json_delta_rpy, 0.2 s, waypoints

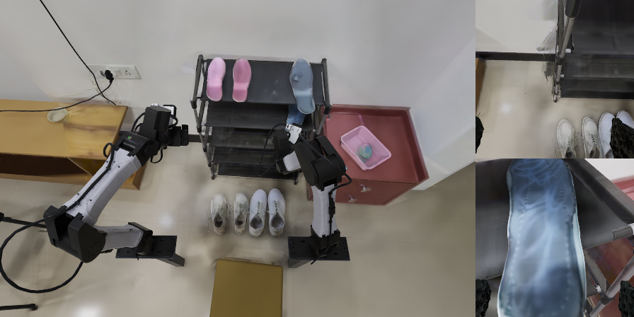R 472 -254 175, 83 -36 -43, -41 -91 -2, 89. L 352 201 387, 70 -6 -71, -6 -100 1, 90. Camera -143 -46 1118, 47 3 -88, 1 -100 -2

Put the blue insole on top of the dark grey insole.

{"right": {"position": {"x": 9.5, "y": 4.7, "z": -8.5}, "rotation": {"roll": 1.0, "pitch": 0.0, "yaw": 1.5}, "grip": 0.96}, "left": {"position": {"x": -0.2, "y": 0.1, "z": -0.3}, "rotation": {"roll": 0.1, "pitch": 0.1, "yaw": 0.0}}}
